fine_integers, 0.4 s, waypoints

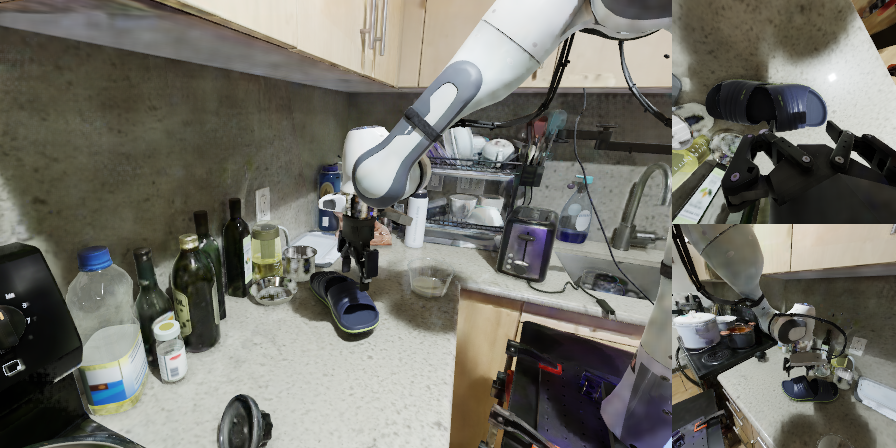R 549 -14 117, 2 1 -100, -84 55 -1, 88. Camera 230 589 490, 50 -80 -32, -84 -54 3
54906,-1359,11736,-14838,27462,-56,8760

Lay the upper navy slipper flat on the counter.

55433,-1953,12031,-15085,27349,-220,8760
